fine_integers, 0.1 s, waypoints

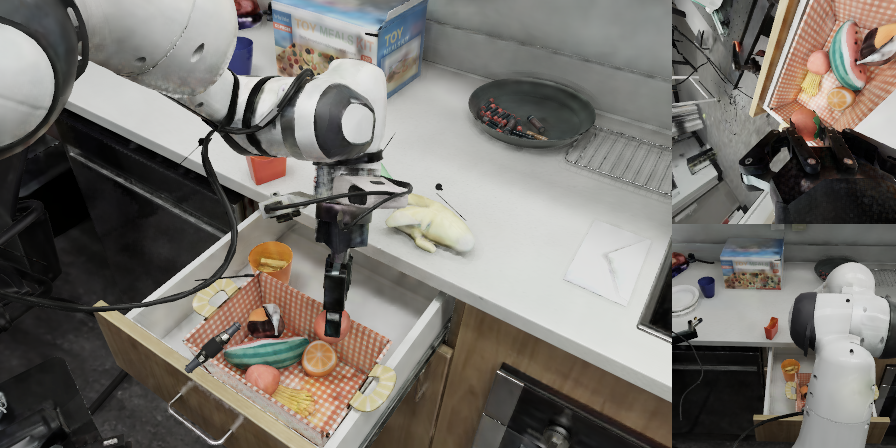R 517 -5 200, -40 -38 -83, 57 60 -56, 37. Camera 222 -388 811, 46 59 -66, 79 -61 0
51681,-470,19961,-10488,-25910,7716,3671

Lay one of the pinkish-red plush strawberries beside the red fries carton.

57722,8763,26408,-9189,-27512,5194,0
